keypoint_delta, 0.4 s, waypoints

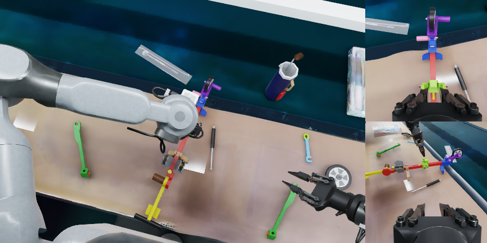R 296 886 105, -65 61 46, 58 0 81, 32. L 19 938 271, 11 97 23, 91 -1 -41, 24. Camera 1060, 0 96 29, 100 0 0

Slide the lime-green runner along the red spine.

R500500500502500504497500496 L502506503495500502503500498
